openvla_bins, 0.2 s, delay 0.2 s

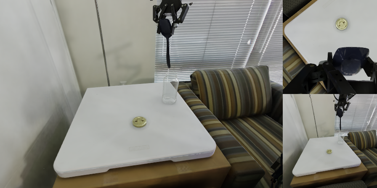R 95 -249 544, -18 96 21, -84 -26 47, 53. Camera 436, -2 -86 -50

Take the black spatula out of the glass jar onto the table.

111 137 122 145 118 121 41
